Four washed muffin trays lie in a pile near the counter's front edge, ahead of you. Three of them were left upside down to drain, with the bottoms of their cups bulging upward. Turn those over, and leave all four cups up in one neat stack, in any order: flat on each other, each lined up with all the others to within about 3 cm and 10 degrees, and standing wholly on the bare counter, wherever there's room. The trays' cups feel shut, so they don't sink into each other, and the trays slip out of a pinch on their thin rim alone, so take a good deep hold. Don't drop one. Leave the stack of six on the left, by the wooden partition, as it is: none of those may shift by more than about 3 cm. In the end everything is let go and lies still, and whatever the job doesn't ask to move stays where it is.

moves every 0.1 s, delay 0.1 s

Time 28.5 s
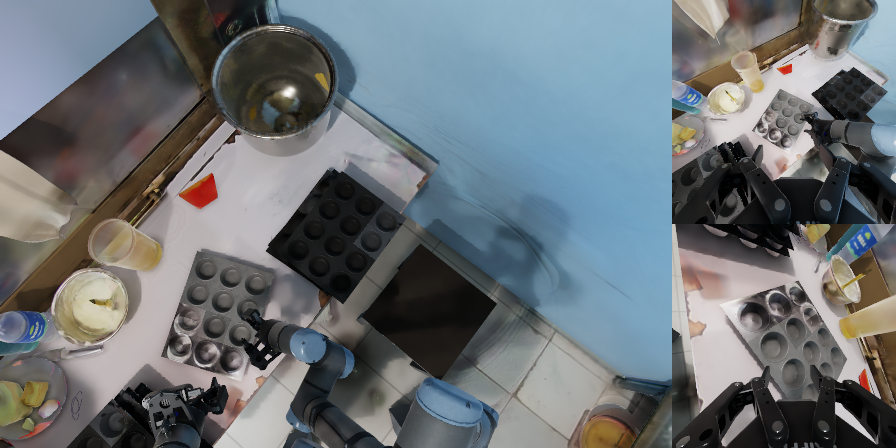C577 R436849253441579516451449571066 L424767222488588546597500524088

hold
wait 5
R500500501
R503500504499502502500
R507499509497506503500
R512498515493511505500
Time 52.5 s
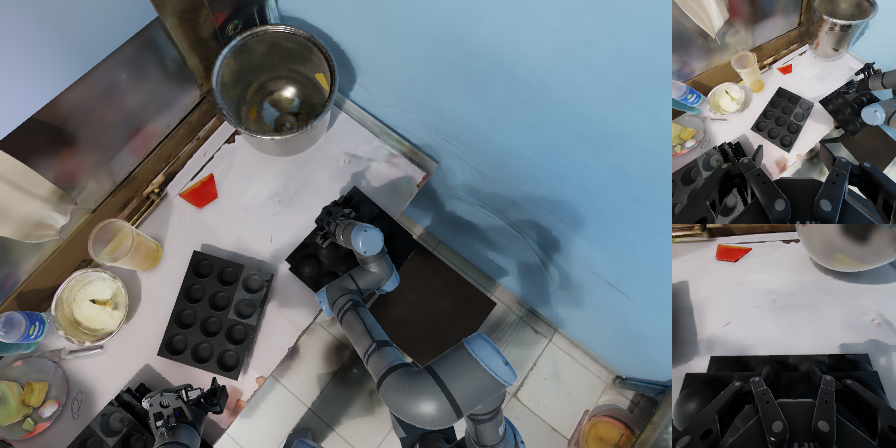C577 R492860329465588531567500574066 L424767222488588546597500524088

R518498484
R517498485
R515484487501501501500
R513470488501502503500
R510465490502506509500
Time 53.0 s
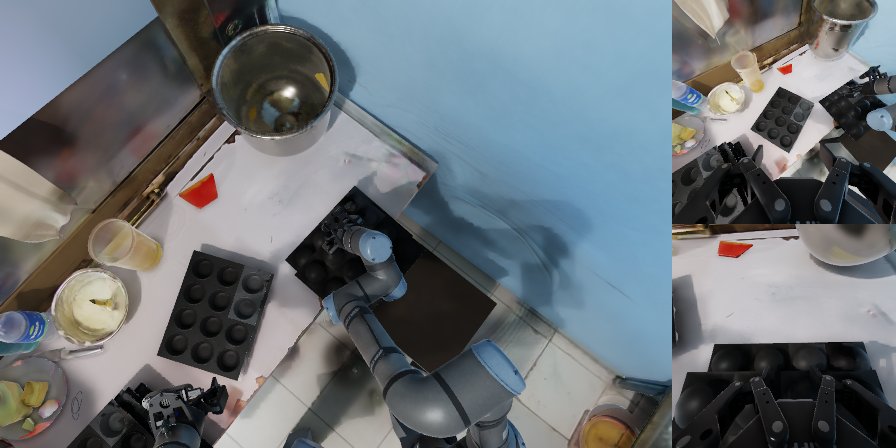C577 R497858325465588531567500574066 L424767222488588546597500524088

R509465492502510516500
R508469493503514521500
R507472493504517525500
R507473493504518526500
R507474493504519527500
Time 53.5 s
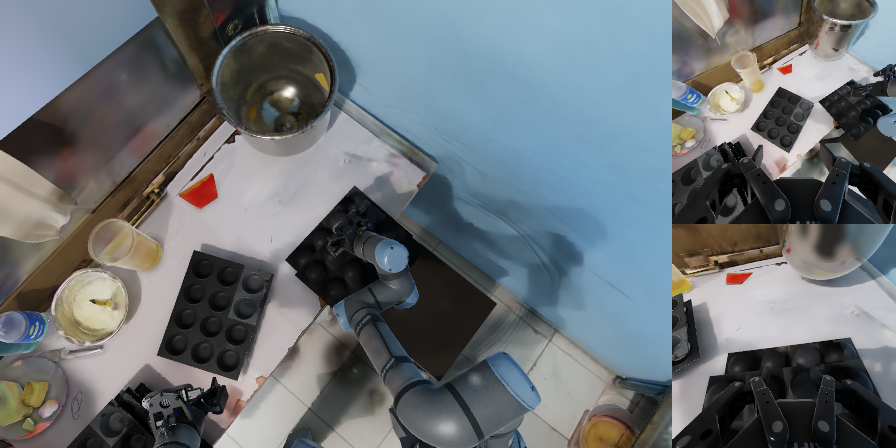C577 R500849322454580539575512565066 L424767222488588546597500524088

R508474493504519528500
R508474493504519528500
R506481494503514522500
R505488496502509515500
R503493497501505508500
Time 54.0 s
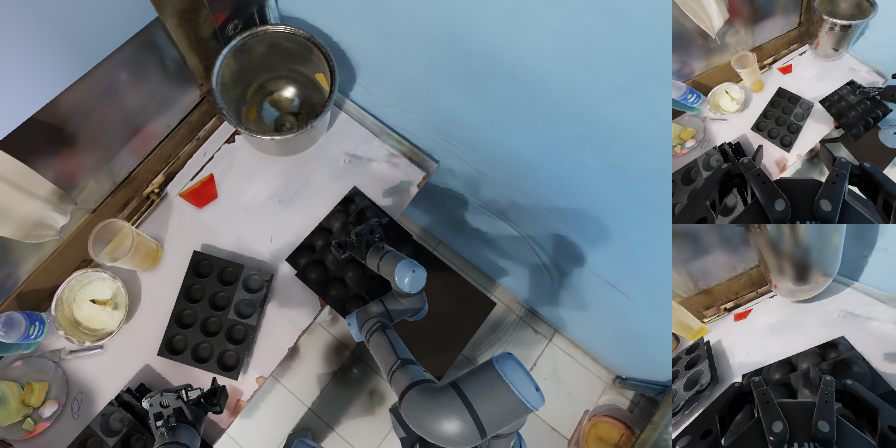C577 R501842321443564551580531552066 L424767222488588546597500524088

R502497498500503504500
R501499499
hold
hold
hold
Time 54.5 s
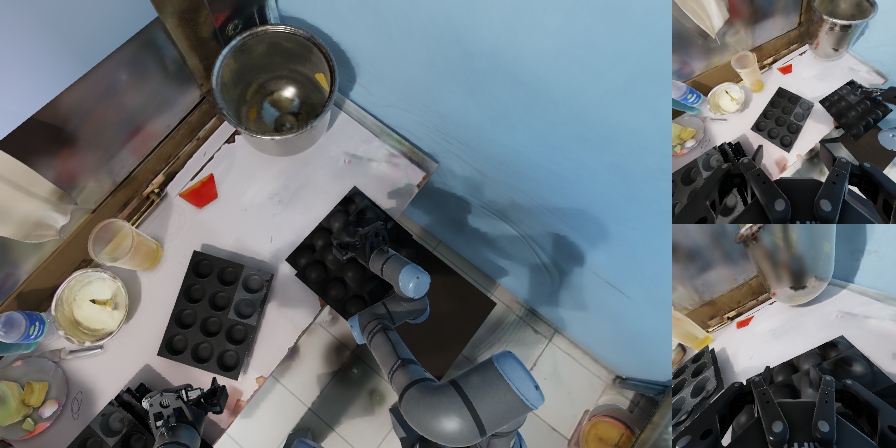C577 R502841320442562553580534549066 L424767222488588546597500524088

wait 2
R503501498500501501500
R512503493499504504500
R525506485497509510500
R542509475494515516500
R557510463491520522500
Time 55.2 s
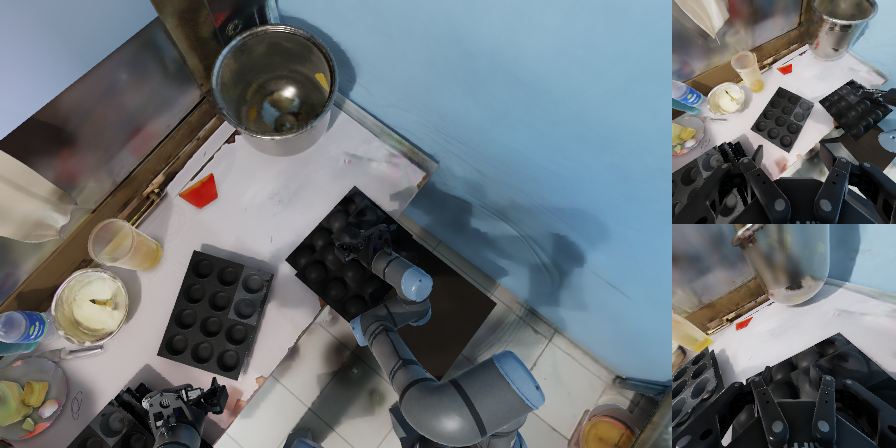C577 R506842318441560555581538545066 L424767222488588546597500524088

R568508451489524527500
R576504439488526531500
R579499430488527534500
R577493423488527534500
R571487422489525534500
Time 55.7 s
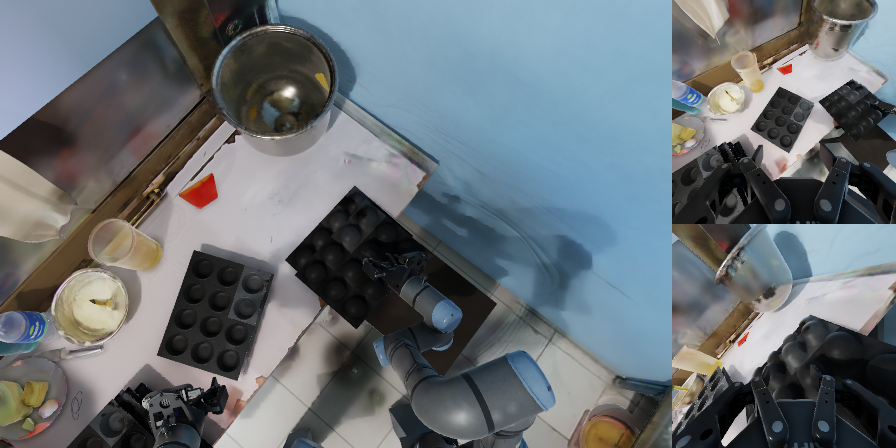C577 R527844302441549564573565518066 L424767222488588546597500524088

R562483425490522531500
R551482434492518526500
R537484449494513520500
R524488466496508513500
R513493480498504508500
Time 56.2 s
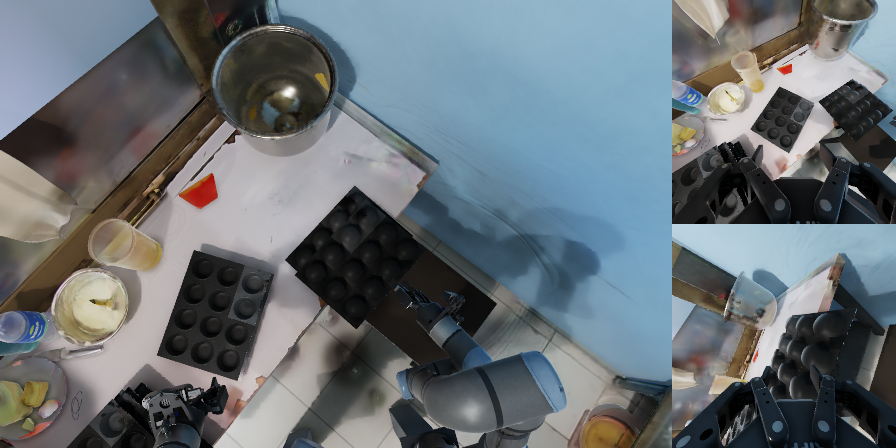C577 R544840283442539572554584498066 L424767222488588546597500524088

R507496490499502504500
R503498495
R501499498
hold
hold
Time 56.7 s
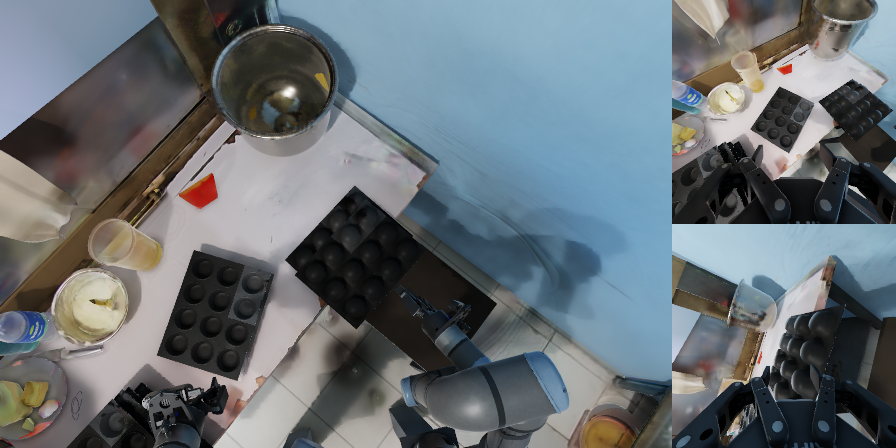C577 R545839280442538572551586496066 L424767222488588546597500524088

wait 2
R499506501500500504500
R499511501500501509500
R498517501501501513500
R498519501501501515500
R497521501501501516500
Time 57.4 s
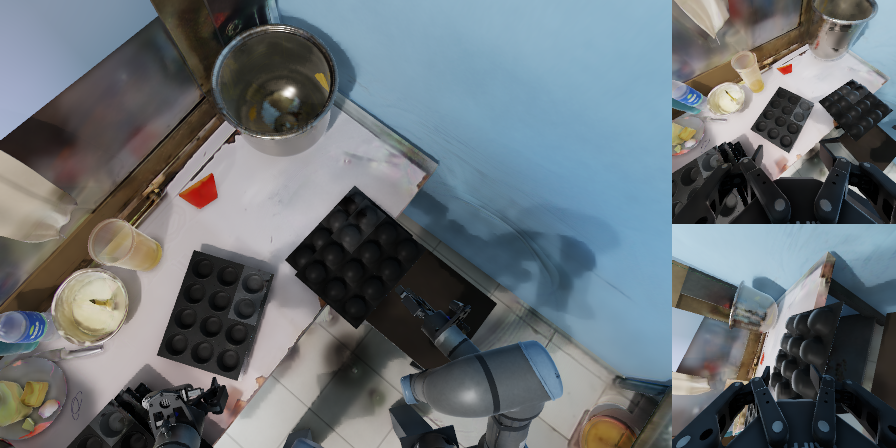C577 R545841280440533573544590496066 L424767222488588546597500524088

R497522500501502517500
R497523500501502517500
R497522500501502517500
R497522500501502517500
R497522500501501517500
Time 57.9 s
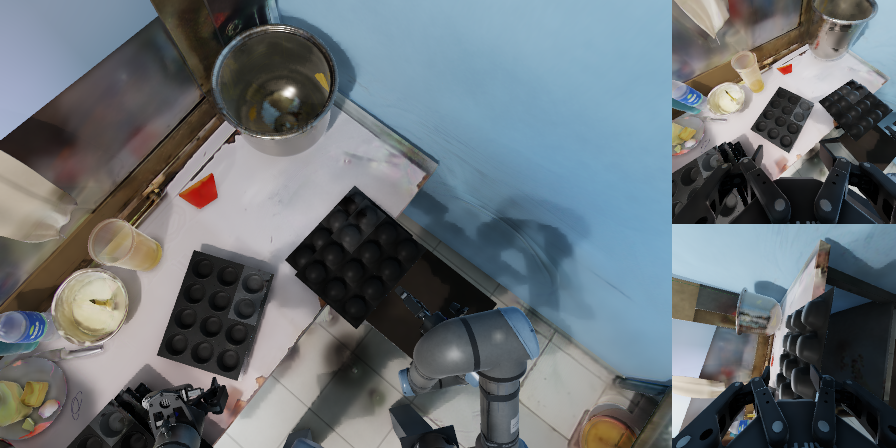C577 R544848281436521574528596496066 L424767222488588546597500524088

R498523500501501517500
R498522501501501517500
R495520503501500515492
R491518506501499513492
R488517509502498511492
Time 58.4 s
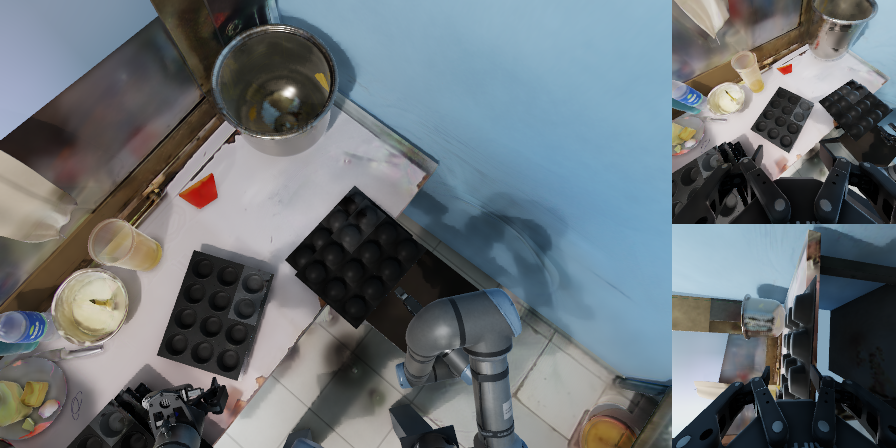C577 R543854281434510575511599497066 L424767222488588546597500524088

R486516511502497510490
R486514511502497509500
R485511512502496507492
R483508513501495505492
R482505514501495503494
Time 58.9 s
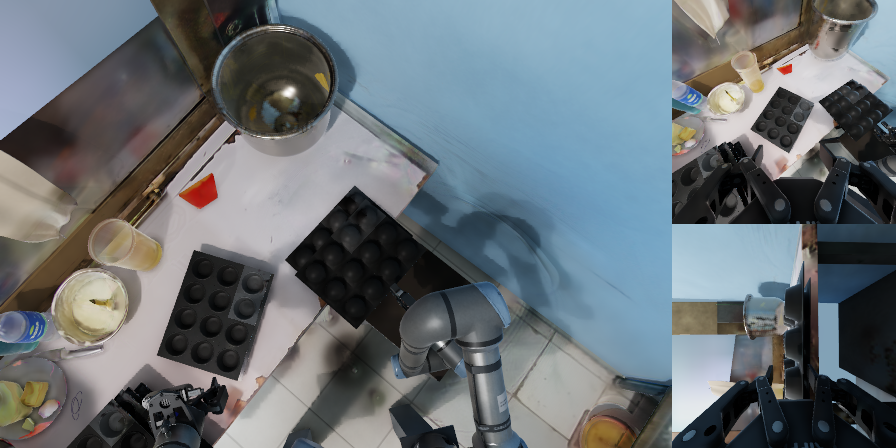C577 R539858284432502573502600499056 L424767222488588546597500524088

R481503516501494502494
R481502516500494501500
R480502517500494500500
R480501517500494500500
R480500517501495500500
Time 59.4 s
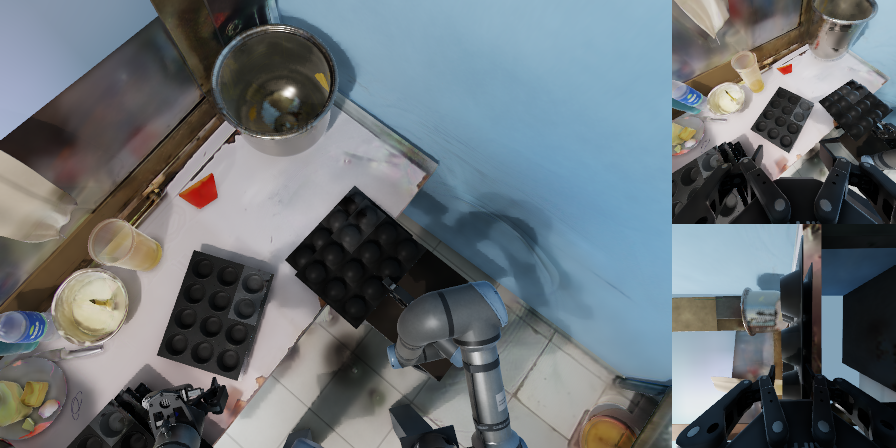C577 R533859289427501569500600499050 L424767222488588546597500524088

R483499514501496500500
R486499512
R490499508500498500460
R494499506500499500460
R496499503500499500460
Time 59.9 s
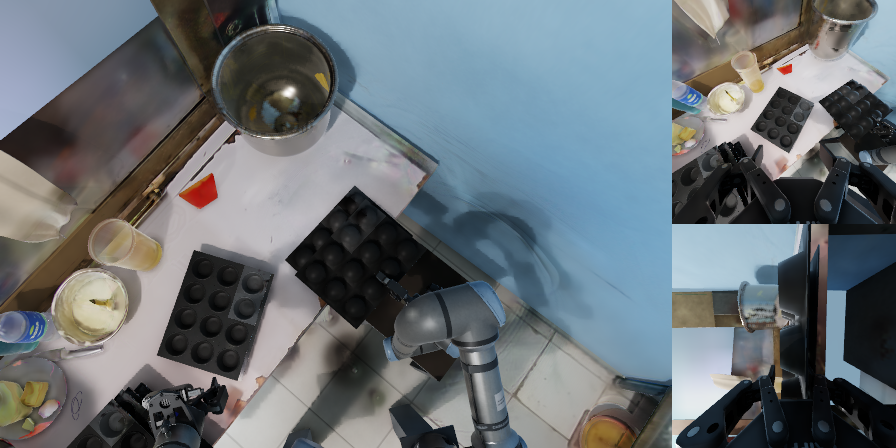C577 R529860292425500566500600500050 L424767222488588546597500524088

R498499502
R498498501500500500463
R499499501500500500470
R499499501500500500470
R500500501500500500470
